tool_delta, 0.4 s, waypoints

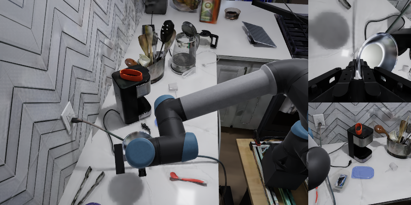R -56 779 480, -5 88 48, -13 -48 87, 10. Camera 976, -1 71 70, 100 1 0

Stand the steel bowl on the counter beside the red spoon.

R409339516501509485490
